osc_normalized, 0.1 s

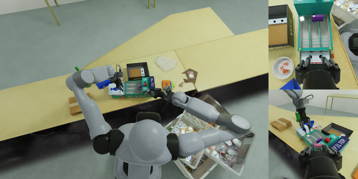R 449 -43 199, 48 65 -58, 80 -60 -1, 30. L 526 196 77, 3 -28 -96, -100 -9 -1, 41. Camera -95 41 1249, 46 3 -89, 6 -100 0

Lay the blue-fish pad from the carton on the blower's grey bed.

[0.000, 0.000, 0.000, 0.000, 0.000, 0.000, 1.00, 0.003, 0.001, 0.009, 0.000, 0.000, 0.000, 0.09]
